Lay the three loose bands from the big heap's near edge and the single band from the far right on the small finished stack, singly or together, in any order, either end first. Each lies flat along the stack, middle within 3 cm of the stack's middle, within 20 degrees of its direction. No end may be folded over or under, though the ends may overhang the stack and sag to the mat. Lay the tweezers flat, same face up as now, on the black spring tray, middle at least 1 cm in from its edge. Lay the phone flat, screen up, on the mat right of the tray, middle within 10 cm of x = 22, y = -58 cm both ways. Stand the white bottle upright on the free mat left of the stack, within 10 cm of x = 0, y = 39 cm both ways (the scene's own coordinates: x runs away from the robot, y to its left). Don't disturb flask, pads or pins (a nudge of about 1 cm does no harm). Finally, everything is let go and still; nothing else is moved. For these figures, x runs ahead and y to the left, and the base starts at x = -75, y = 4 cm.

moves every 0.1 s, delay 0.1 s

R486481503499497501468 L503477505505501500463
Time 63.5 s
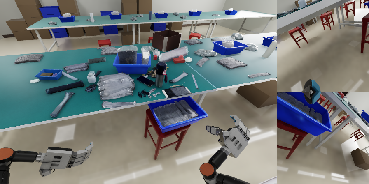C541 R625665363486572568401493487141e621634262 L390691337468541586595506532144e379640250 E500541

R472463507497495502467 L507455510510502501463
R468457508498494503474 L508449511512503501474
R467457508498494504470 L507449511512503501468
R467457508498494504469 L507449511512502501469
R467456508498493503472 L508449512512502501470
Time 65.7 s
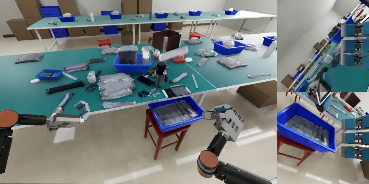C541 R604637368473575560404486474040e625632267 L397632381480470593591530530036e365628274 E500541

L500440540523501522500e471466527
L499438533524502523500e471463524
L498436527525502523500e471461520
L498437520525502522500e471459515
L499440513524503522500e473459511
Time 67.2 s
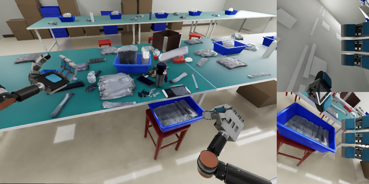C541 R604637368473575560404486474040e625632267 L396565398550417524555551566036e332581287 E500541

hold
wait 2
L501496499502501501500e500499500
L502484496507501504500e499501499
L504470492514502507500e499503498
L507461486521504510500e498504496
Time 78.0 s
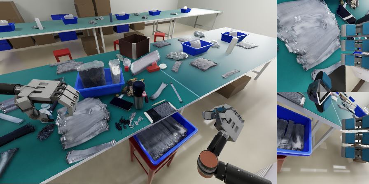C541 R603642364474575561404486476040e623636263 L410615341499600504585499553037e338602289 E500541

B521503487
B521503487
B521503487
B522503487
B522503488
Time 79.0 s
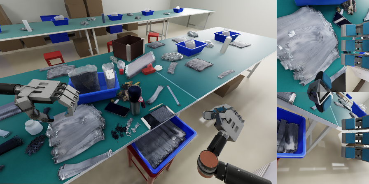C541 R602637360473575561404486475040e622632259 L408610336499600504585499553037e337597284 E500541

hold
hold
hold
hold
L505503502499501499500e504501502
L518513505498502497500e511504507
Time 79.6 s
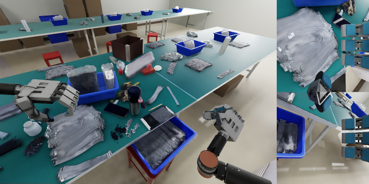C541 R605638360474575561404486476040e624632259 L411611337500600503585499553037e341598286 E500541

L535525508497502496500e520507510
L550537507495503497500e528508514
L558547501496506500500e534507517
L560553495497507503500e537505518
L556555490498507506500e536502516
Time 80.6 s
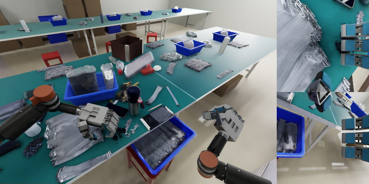C541 R605638360474575561404486476040e624632259 L452651334491600499592508538037e366602297 E500541

hold
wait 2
L499506501e503502500
L498517502e508505500
L498519501e509505500
L499509500e505503500
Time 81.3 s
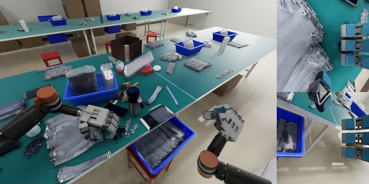C541 R605638360474575561404486476040e624632259 L451655335491600500592508538037e368602297 E500541

hold
hold
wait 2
L500501500500500500477
L501502501500500500477
L501502501500500500506
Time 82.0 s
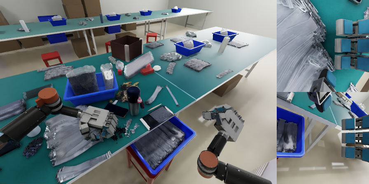C541 R605638360474575561404486476040e624632259 L451657335491600499592508538010e369603297 E500541

L500502501
L500502501
L500502500
L500502500
L500502500
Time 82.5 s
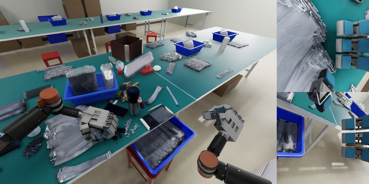C541 R605638360474575561404486476040e624632259 L451658335491600499592508538013e370603297 E500541

L500502500
L500503500
L500503500
hold
L500501500
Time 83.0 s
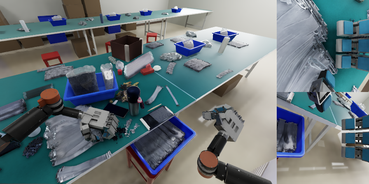C541 R605638360474575561404486476040e624632259 L451659335491600499592508538013e371604297 E500541

L500502500
hold
L500501500
L500501500
L500502500
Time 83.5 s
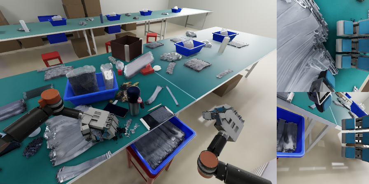C541 R605638360474575561404486476040e624632259 L451660335491600499592508538013e371604297 E500541

hold
hold
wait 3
L500501500
L500502500
L500501500500500500487
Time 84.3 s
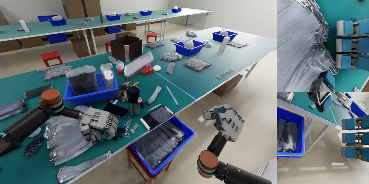C541 R605638360474575561404486476040e624632259 L451661335491600499592508538013e372604297 E500541

L500500500500500500487
hold
hold
hold
L501498498500501500500
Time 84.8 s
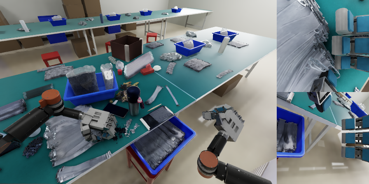C541 R605638360474575561404486476040e624632259 L451661335491600499592508538000e372604297 E500541

L502495497500502500500
L503491496500503500500
L503489495500504500500
L502482496500503500500
L502476497
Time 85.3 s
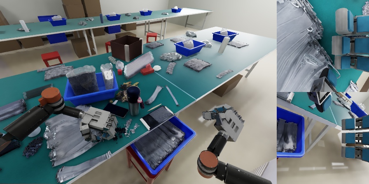C541 R605638360474575561404486476040e624632259 L452656333491600499594509533000e372603298 E500541

L501486499
L500497500
hold
hold
hold
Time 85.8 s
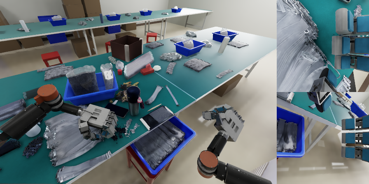C541 R605638360474575561404486476040e624632259 L453652332491600500594509533000e369601298 E500541

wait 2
L492488497501501497500
L484476494503501495500
L478471492503500494500
L476470490503500493500
L474468490503500493500
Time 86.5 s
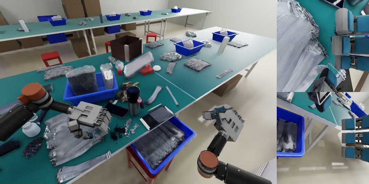C541 R605638360474575561404486476041e624632259 L446641329499600503595500532000e358600294 E500541

L472466489503500493500
L469467488504500492500
L468468487504500492500
L466471486503499493500
L464474485503499494500
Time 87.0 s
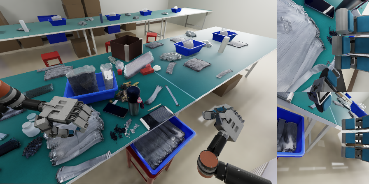C541 R605638360474575561404486476041e624632259 L430623323515598510594483531000e340595285 E500541

L463475485502500494500
L464475486502500494500
L467478487502499495500
L469481487502500495500
L471482488502500495500
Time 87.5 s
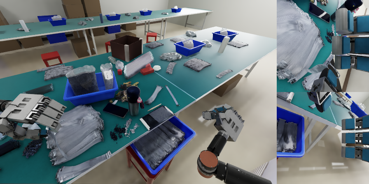C541 R605638360474575561404486476041e624632259 L412609315526596514591471530000e325586273 E500541

L473483489502499496500
L476480490502500496500
L479476492502500495500
L487476485502503496500
L494478477501506496500
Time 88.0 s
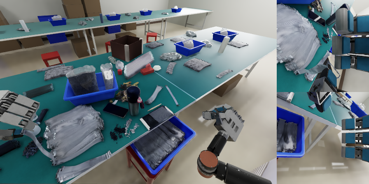C541 R605638360474575561404486476041e624632259 L399598309535592517588461528000e319578265 E500541

L499487483501505498500
L500497490500503500500
L501500492500502500500
L501500493500502500500
L501500494500502500500
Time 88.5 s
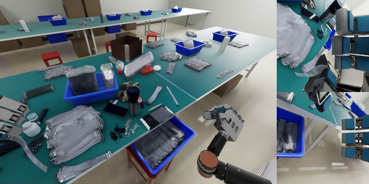C541 R605638360474575561404486476041e624632259 L399593302538591515589459521000e317574262 E500541

L501500494500502500500
L500500494
L500500495500502500500
L501500496
L501499497
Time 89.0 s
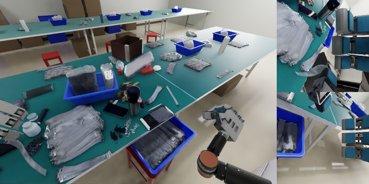C541 R605638360474575561404486476041e624632259 L399593299539591514589459518000e317574262 E500541

L500500497500501500500
L500500497
L501500497500501500500
L500500497
L500500498
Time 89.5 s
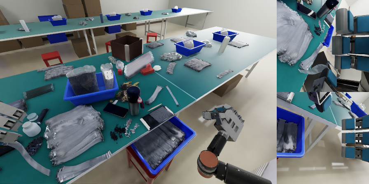C541 R605638360474575561404486476041e624632259 L399593297539591513590459517000e317573262 E500541

L500500498500501500500
L501500498
L501500498e501495501
L500500497500501500500e501494501
L500499497
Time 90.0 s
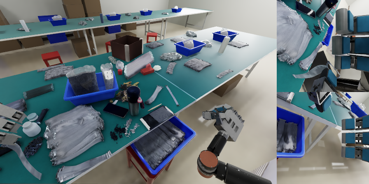C541 R605638360474575561404486476041e624632259 L399593296539591513590459516000e317572262 E500541

hold
L500500498500501500500
L500500498
hold
hold
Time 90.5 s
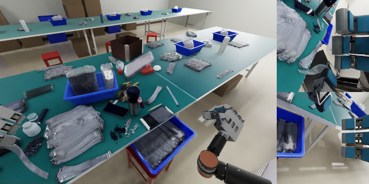C541 R605638360474575561404486476041e624632259 L399593295539591512590459514000e317572262 E500541

hold
hold
hold
hold
hold
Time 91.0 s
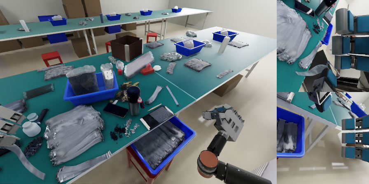C541 R605638360474575561404486476041e624632259 L399593295539591512590459514000e317572262 E500541

hold
hold
hold
hold
hold
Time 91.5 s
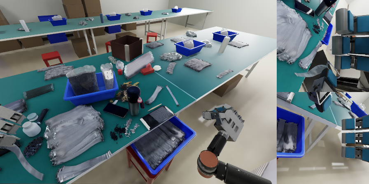C541 R605638360474575561404486476041e624632259 L399593295539591512590459514000e317572262 E500541

hold
hold
hold
hold
hold
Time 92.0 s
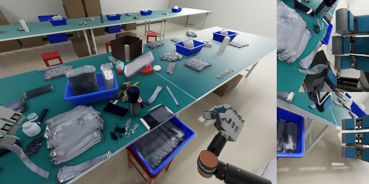C541 R605638360474575561404486476041e624632259 L399593295539591512590459514000e317572262 E500541

hold
hold
hold
hold
hold
